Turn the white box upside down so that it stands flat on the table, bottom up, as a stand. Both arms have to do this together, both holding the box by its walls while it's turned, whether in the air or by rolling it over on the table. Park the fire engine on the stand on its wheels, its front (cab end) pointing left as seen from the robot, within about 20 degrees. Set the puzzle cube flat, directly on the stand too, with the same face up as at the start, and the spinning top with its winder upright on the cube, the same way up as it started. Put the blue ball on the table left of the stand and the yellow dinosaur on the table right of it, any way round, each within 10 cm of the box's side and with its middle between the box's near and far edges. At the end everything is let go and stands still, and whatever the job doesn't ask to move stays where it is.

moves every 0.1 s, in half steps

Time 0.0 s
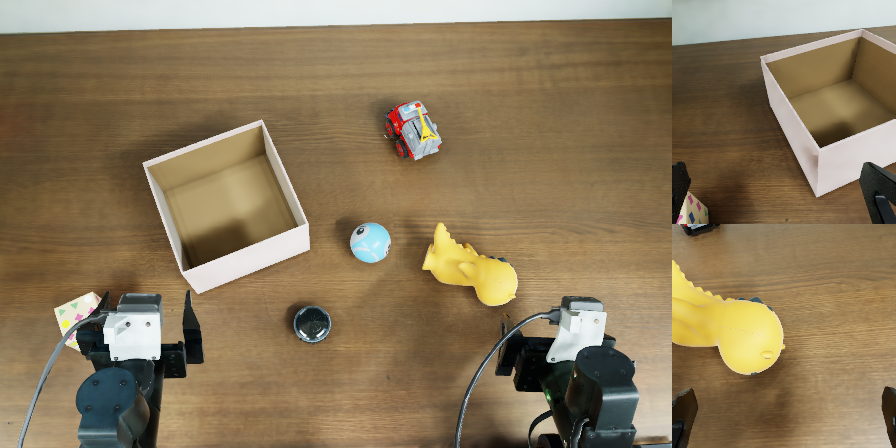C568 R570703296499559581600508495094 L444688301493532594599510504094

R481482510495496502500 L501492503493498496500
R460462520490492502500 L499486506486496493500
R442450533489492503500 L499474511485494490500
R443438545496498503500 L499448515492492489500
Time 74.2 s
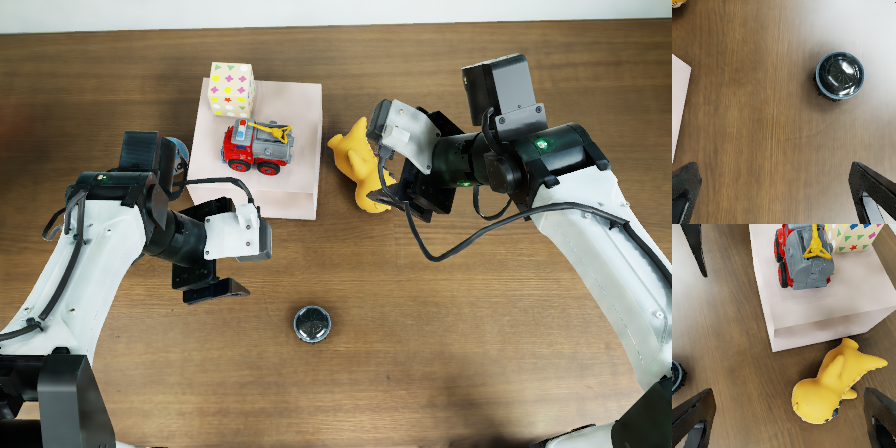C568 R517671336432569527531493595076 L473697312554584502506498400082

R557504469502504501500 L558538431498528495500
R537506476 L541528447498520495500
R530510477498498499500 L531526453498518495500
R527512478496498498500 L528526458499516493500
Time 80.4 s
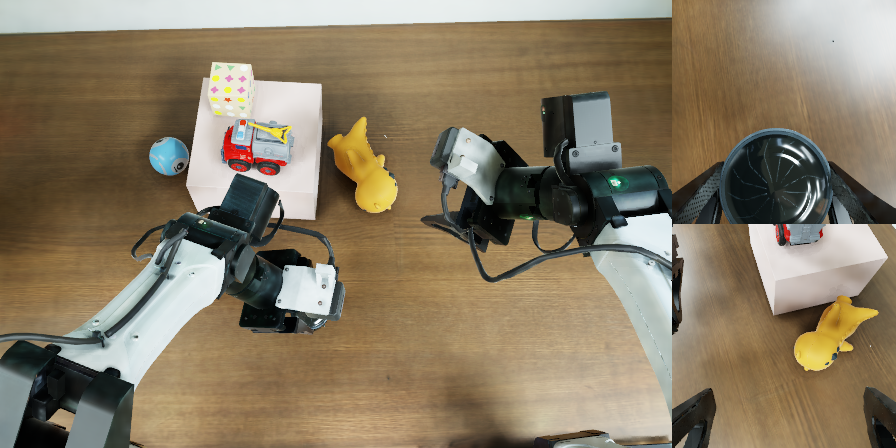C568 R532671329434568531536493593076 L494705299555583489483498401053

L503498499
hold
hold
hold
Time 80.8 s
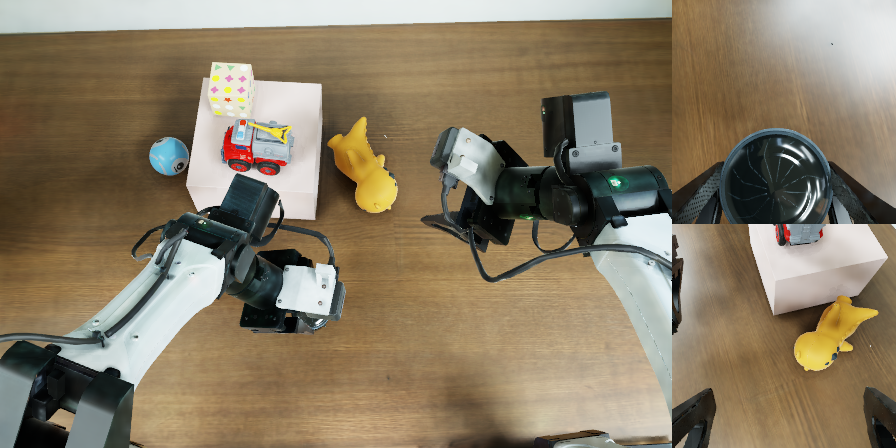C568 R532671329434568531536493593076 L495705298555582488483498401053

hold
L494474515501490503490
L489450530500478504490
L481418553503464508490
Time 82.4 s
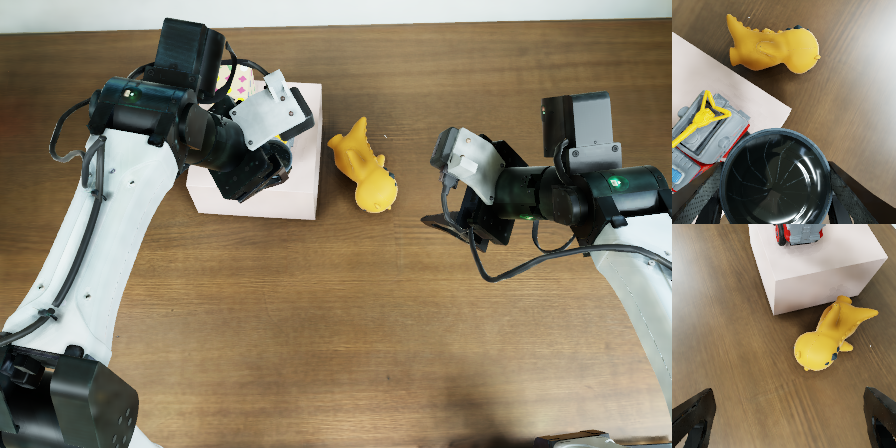C568 R532671329434568531536493593076 L482670340544586527552501414053

L448518595494452503490
L448518590495454504490
L448520590496452503490
L447520592497452501490
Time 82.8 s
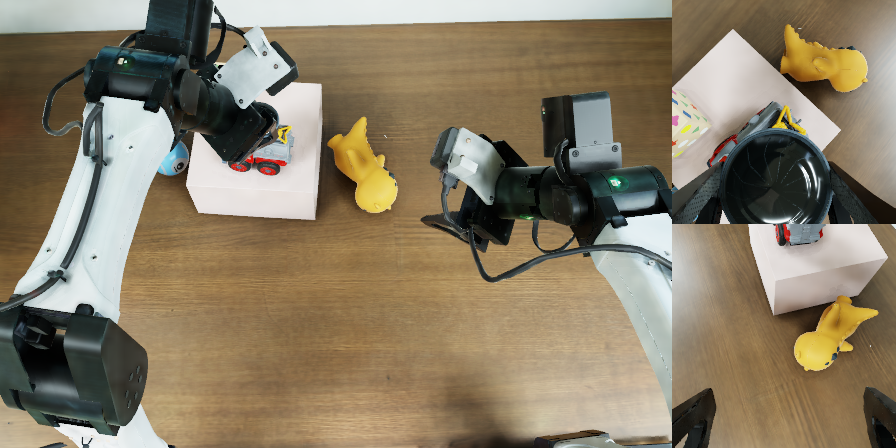C568 R532671329434568531536493593076 L478668353539585536567501426053

L447520589496452500490
L446526591496452500490
L445528593496450500490
L446532587496452500490
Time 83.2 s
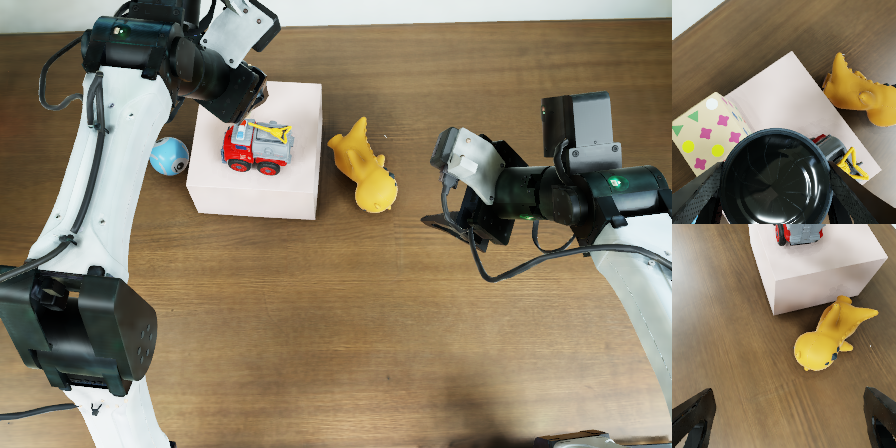C568 R532671329434568531536493593076 L473668366533584544580500439053

L444548586498452499490
L445562584499450497490
L451562564496458500490
L458570541493468501490
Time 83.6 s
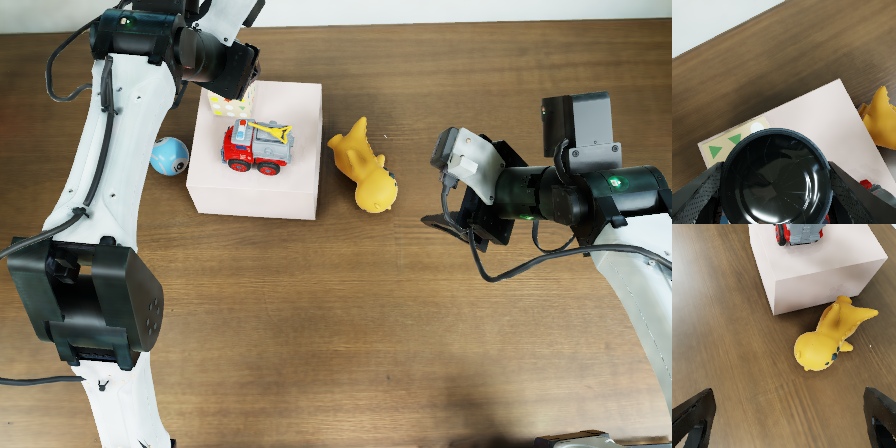C568 R532671329434568531536493593076 L470672376528582551589499454053

L463570532495476502490
L465570520494482503490
L466584505487484504490
L468578501486486506490
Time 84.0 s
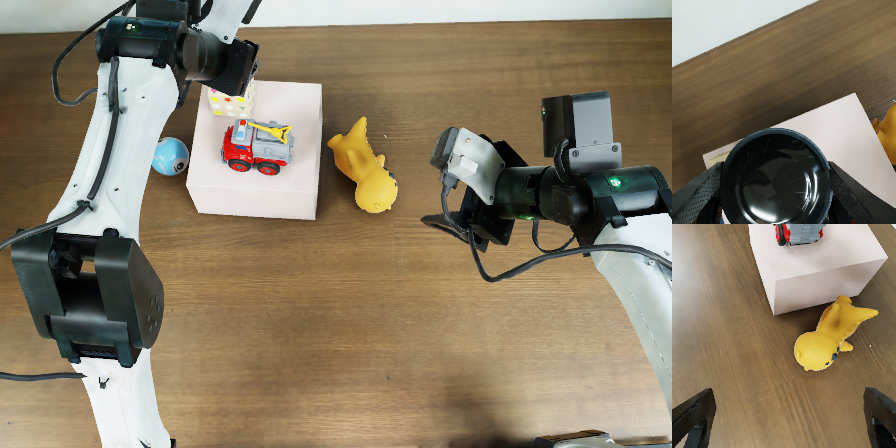C568 R532671329434568531536493593076 L469675379527580554590499457053

L470566500487486504490
L470558502488488505490
L470558502488488505490
L470558502488488505490
L471558503488488505490
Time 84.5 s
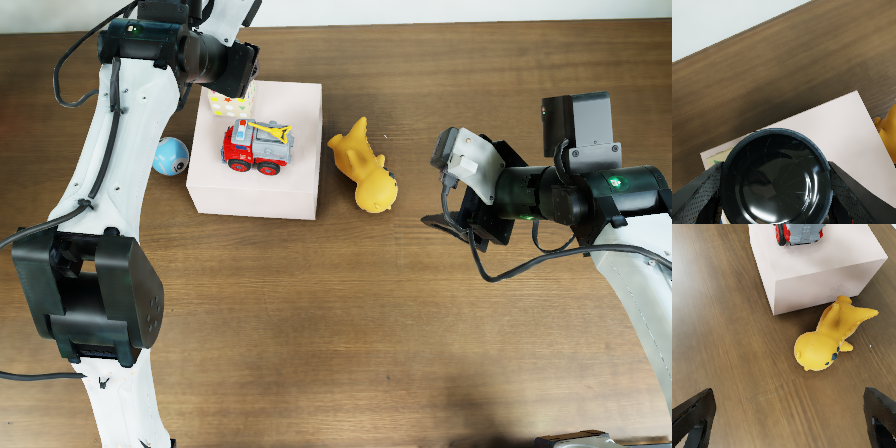C568 R532671329434568531536493593076 L469676379526580554591499457053

L470556502488488505523
L475548500488490505523
L484532501494494503518
L494514499
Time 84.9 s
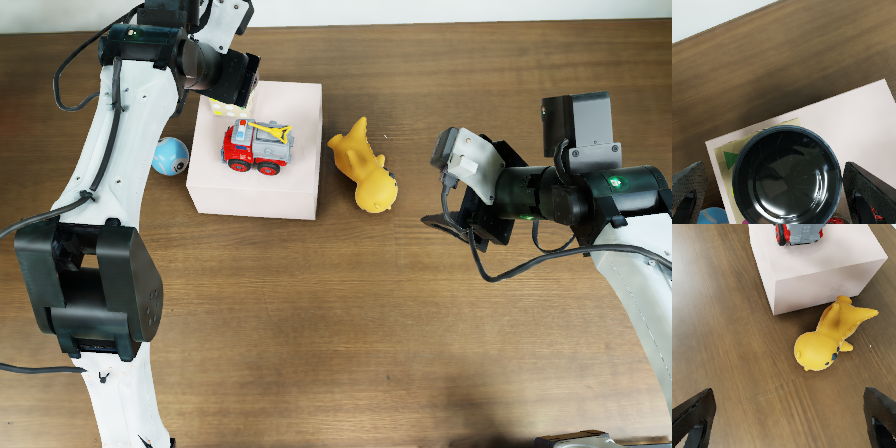C568 R532671329434568531536493593076 L465681380522583551592499461075

L498484499
L498460499
L497412492
L497370492507498499500
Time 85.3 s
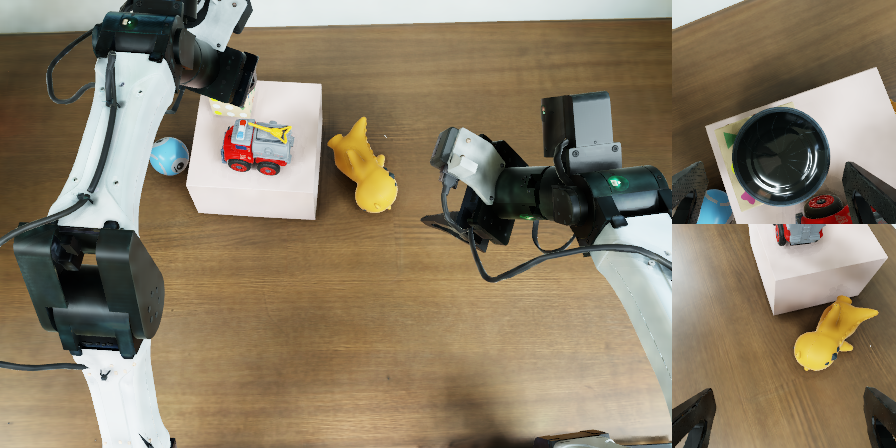C568 R532671329434568531536493593076 L465676376522586547592498461075

L493358465512498499500
L491368443512500499500
L494410447507500499500
L495416475516500499500
